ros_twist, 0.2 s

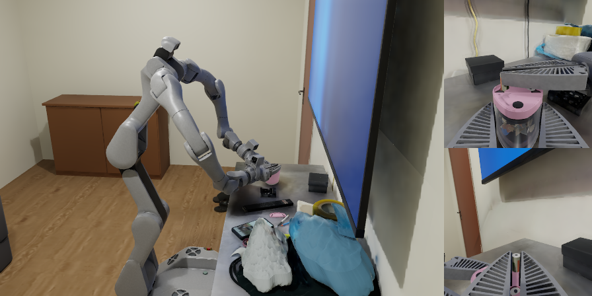R 538 77 94, 64 77 -8, 76 -64 -8, 12. L 509 87 47, 72 -61 -34, -65 -76 1, 75. Base. Camera 454 -1831 887, -10 93 -34, 99 11 0

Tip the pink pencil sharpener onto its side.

right_twist: {linear: {x: -0.001, y: 0.000, z: -0.009}, angular: {x: 0.00, y: 0.00, z: 0.00}}
right_gripper: {position: 0.007}
left_twist: {linear: {x: 0.000, y: 0.000, z: 0.000}, angular: {x: 0.00, y: 0.00, z: 0.00}}
left_gripper: {position: 0.068}
cmd_vel: {linear: {x: 0.000, y: 0.000}, angular: {z: 0.00}}
